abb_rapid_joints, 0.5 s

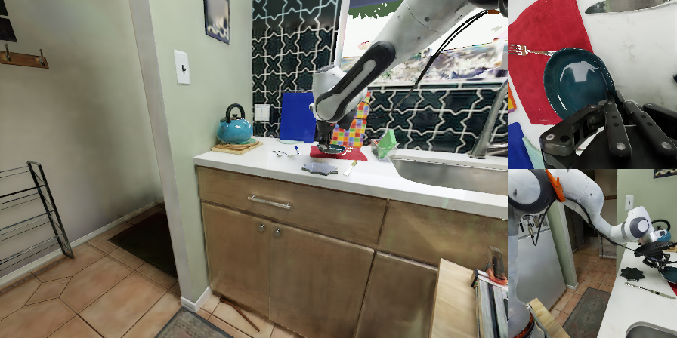R joints -19 20 -9 -106 -26 140 -20, 594 -378 56, 8 -45 -89, -16 88 -45, 8. Camera 213 455 263, 67 -66 -33, -70 -71 0
MoveAbsJ [-19.4,19.7,-9.1,-105.7,-26.1,140.2,-19.8], vmax, fine, tool0;
g_MoveTo 7.7;

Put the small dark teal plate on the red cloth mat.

MoveAbsJ [-25.0,36.0,-8.8,-81.9,-21.0,136.1,-28.7], vmax, fine, tool0;
g_MoveTo 0.3;
